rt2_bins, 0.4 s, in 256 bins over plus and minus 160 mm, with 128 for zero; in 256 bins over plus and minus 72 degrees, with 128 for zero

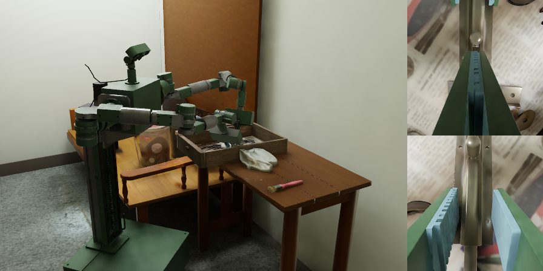R 411 270 27, 7 61 -79, 99 -12 0, 25. L 418 338 58, -4 -27 -96, -99 11 1, 0. Camera 944 -1614 804, -32 88 -34, 94 34 0

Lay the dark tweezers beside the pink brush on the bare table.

0 126 114 180 128 127 128 143 130 137 176 128 129 128 208
